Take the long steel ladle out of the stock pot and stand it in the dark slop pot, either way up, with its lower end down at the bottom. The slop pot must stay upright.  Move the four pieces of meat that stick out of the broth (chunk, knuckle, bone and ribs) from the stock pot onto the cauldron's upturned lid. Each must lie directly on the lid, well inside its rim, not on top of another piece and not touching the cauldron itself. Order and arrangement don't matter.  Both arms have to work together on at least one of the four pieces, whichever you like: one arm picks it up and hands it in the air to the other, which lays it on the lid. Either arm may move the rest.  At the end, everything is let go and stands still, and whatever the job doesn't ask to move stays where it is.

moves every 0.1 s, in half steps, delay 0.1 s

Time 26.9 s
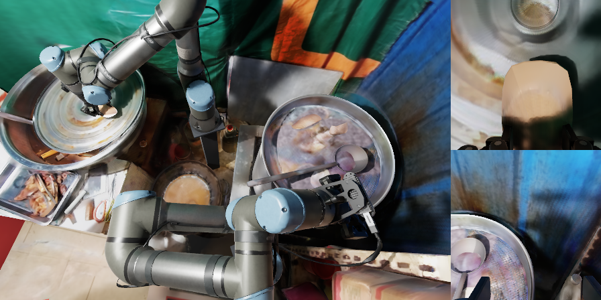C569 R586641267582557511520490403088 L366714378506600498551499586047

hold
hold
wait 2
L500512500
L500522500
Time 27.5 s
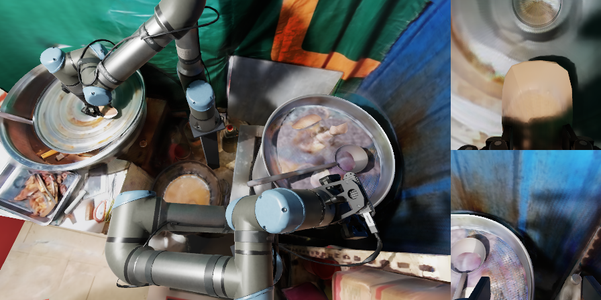C569 R586641267582557511520490403088 L366714378506600498551499586047

L500528500
L500518500501500498519
L500508500501500498519
L500502500500500500519
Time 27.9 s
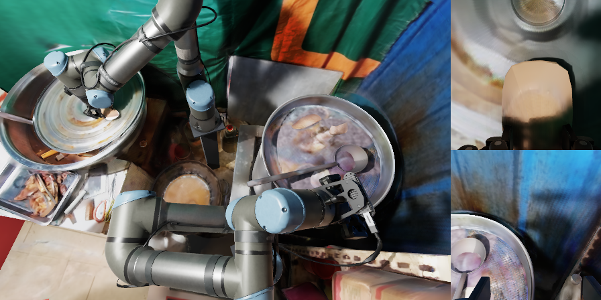C569 R586641267582557511520490403088 L366718378506600498551498586049

L500500500500500500513
hold
hold
hold
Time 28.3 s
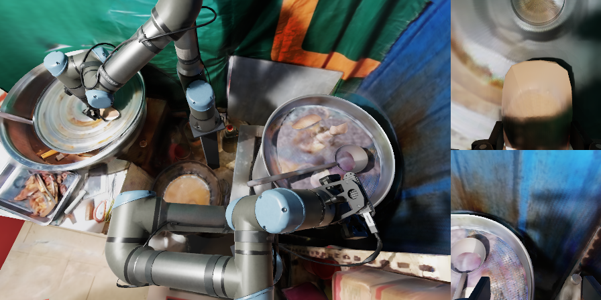C569 R586641267582557511520490403088 L366718378506600498551498586066

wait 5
L500474500
L500448500
L499412502501508503514
L501396503501516503514
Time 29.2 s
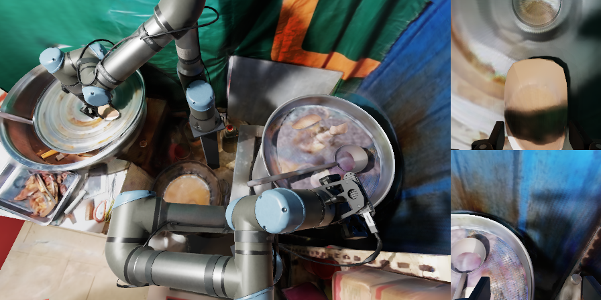C569 R586641267582557511520490403088 L366712378506600498551498586066

L502388505503528504514
L504392506503534504500
L503398508505538504500
L503400508505538504500
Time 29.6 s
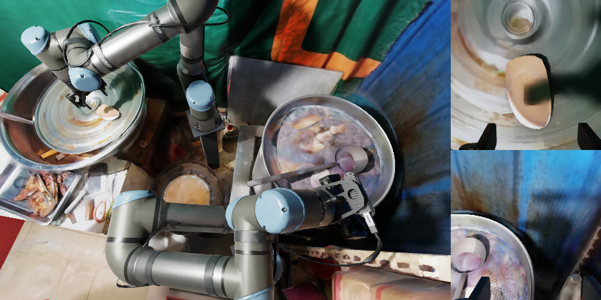C569 R586641267582557511520490403088 L366693379504600499565498576080

L503402508505538504500
L506402507503538504500
L504402506503538504500
L504402506505538504500
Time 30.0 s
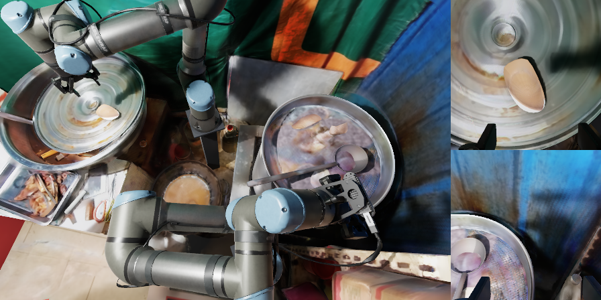C569 R586641267582557511520490403088 L367675381502600501582498557080

L503402508505538504500
L505402509505538504500
L505402509503538504500
L505402509505538504500
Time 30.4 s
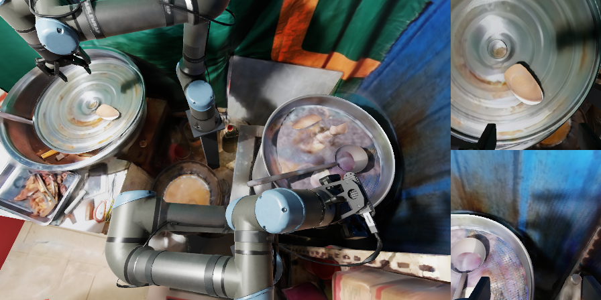C569 R586641267582557511520490403088 L367657382500600504593499536080

L503438504503524504500
L502476501502510501500
hold
hold
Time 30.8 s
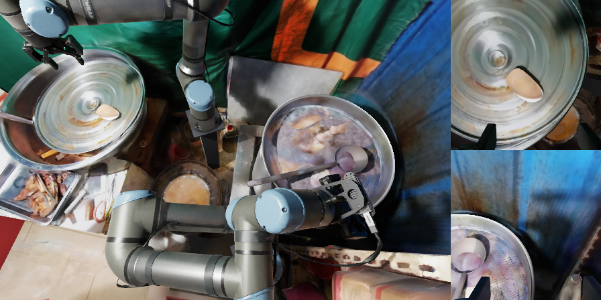C569 R586641267582557511520490403088 L368647383499600505597500523080

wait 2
R497504505501498503500
R488516516507496510500
R475534535512492521500
R459550549516490532500
R442564563516486541500
